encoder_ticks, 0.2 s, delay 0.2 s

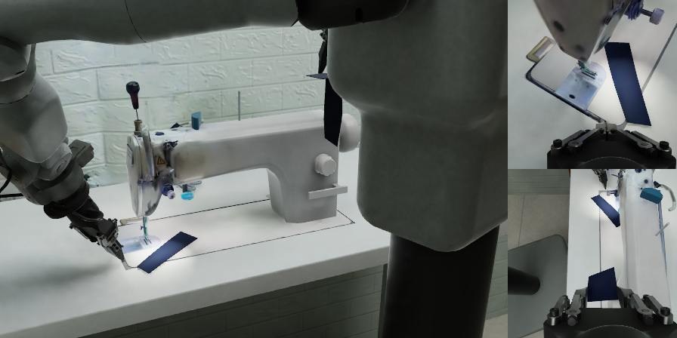R joints 111 50 -150 122 86 -23 -40, 364 -210 331, 12 32 -94, 94 -34 1, 42. L joints -18 -50 91 -68 -52 7 37, 530 151 15, 9 -52 -85, -98 -18 1, 0. Camera -355 661 561, 68 -64 -35, -69 -72 0
3306,2619,336,3438,3025,1784,1588,42,1840,1474,3081,1276,1457,2122,2471,0

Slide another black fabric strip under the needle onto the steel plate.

3279,2605,332,3473,3027,1790,1649,38,1827,1498,3076,1217,1444,2174,2427,38
